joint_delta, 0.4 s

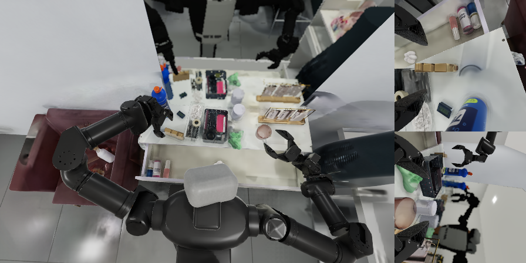R joints 71 -68 -43 -113 -68 -36 42, 388 -321 147, 65 76 5, 76 -65 10, 92. L joints 41 124 47 -114 -136 -25 67, 415 207 99, -7 -24 -97, 95 -30 0, 92. Camera 58 32 1018, 36 2 -93, 6 -100 0

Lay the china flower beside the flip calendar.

R491482504499514504505501 L499500500499501500499499
